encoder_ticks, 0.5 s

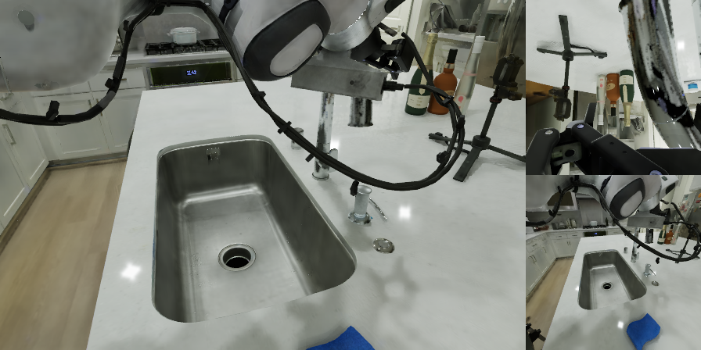R joints -37 39 21 -59 15 149 -35, 851 -336 340, 83 -2 -56, 3 100 0, 89. Camera 249 -515 474, 70 50 -51, 57 -82 -2
1625,2495,2290,1372,2214,3741,1645,89

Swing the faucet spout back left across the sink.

1691,2478,2259,1331,2202,3797,1699,89
